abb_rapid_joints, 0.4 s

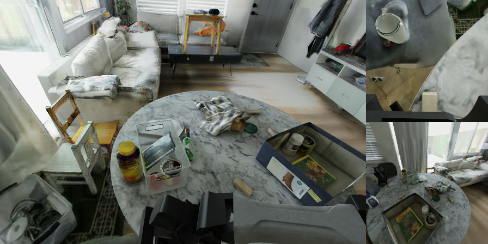R joints 40 139 124 -52 -5 -12, 401 342 26, 24 31 -92, 80 -60 1, 47. Camera 295 453 604, 59 -51 -63, -61 -79 6
MoveAbsJ [39.9,139.3,123.8,-51.6,-4.7,-12.3], vmax, fine, tool0;
g_MoveTo 47.0;

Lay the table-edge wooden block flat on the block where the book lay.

MoveAbsJ [39.2,139.7,122.5,-51.4,-4.9,-12.5], vmax, fine, tool0;
g_MoveTo 46.6;
